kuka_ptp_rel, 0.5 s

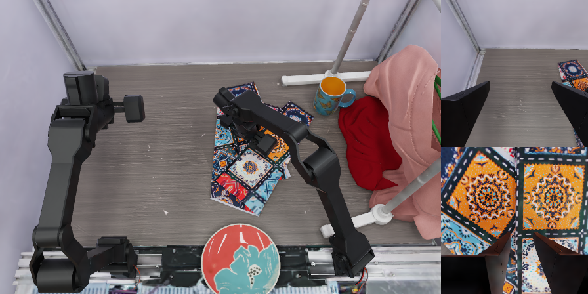R joints 38 132 109 -65 14 79, 383 -62 45, 17 -18 -97, -67 -74 2, 31. L joints 0 69 75 -45 -1 -1, 351 302 302, 77 0 -63, 1 -100 1, 86. Camera -159 15 977, 49 2 -87, -1 -100 -3

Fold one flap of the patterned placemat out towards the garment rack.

R: PTP_REL {A1 0.38, A2 0.46, A3 -0.42, A4 0.83, A5 0.01, A6 0.34}
R: GRIP(31.7)
